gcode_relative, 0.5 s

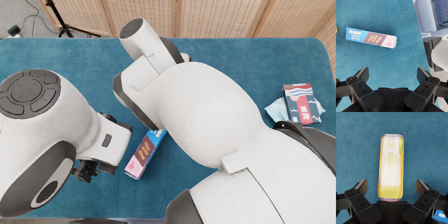R 521 12 104, -3 -40 -92, -100 8 0, 85. L 256 173 286, 0 -1 -100, -98 20 0, 85. Camera 157 4 855, 36 5 -93, 13 -99 0

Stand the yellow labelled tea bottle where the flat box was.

T1 G91 G1 X0.2 Y5.0 Z-2.0 A-0.8 B0.0 C-0.2 S84.9
T2 G91 G1 X-2.6 Y5.1 Z1.2 A0.4 B0.2 C-0.5 S84.9
